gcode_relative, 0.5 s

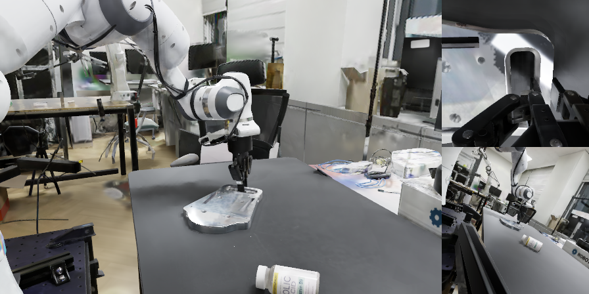R 633 353 22, 3 -8 -100, 75 66 -2, 18. Camera 180 -559 417, 37 89 -25, 92 -39 0

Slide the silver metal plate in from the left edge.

G91 G1 X0.0 Y0.1 Z-0.1 A0.2 B0.2 C-0.2 S0.0
